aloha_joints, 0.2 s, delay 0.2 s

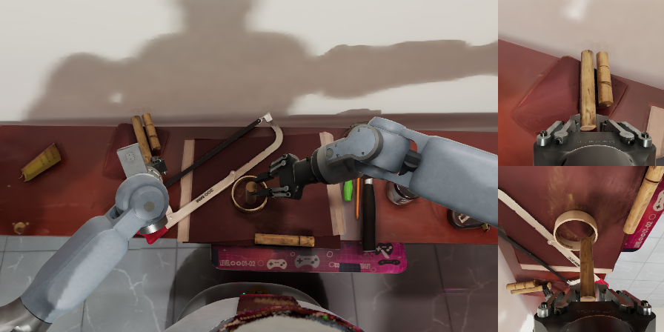R joints 13 36 -68 112 -136 20 36, 343 17 150, -6 70 -71, -99 -11 -2, 22. L joints 59 -47 0 -114 -86 22 -71, 441 287 18, 54 22 -82, 38 -92 0, 23. Camera 109 20 993, 32 1 -95, 4 -100 0
[1.033, -0.823, 0.006, -1.986, -1.500, 0.390, -1.234, 0.23, 0.229, 0.634, -1.187, 1.947, -2.374, 0.350, 0.629, 0.22]

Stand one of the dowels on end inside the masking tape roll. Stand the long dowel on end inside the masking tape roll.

[1.033, -0.823, 0.006, -1.986, -1.500, 0.390, -1.234, 0.00, 0.211, 0.644, -1.198, 1.930, -2.388, 0.332, 0.623, 0.00]
